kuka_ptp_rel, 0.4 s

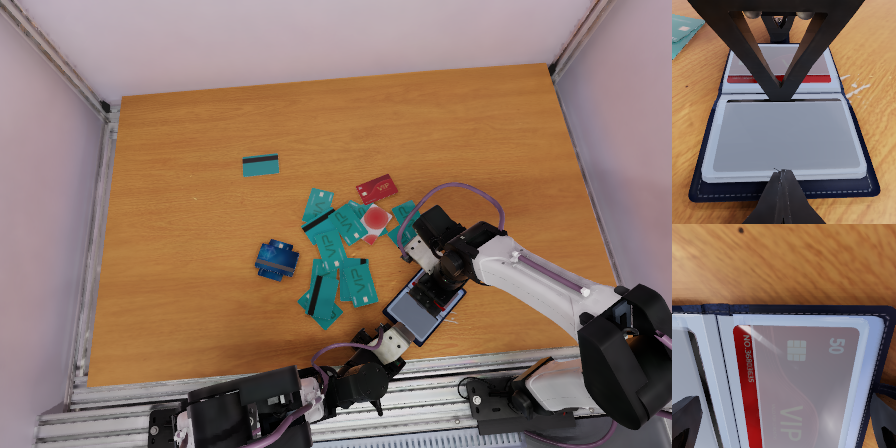R joints 28 93 52 -49 -4 -13, 217 -174 24, -6 5 -100, 65 -75 -8, 88. L joints -80 115 30 58 -27 -14, 142 -88 16, 57 -70 -42, -77 -63 1, 0. Camera 68 32 864, 34 -1 -94, -9 -100 -2

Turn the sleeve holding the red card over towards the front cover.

R: PTP_REL {A1 0.94, A2 -0.26, A3 -0.20, A4 0.01, A5 -0.02, A6 0.94}
R: GRIP(87.7)
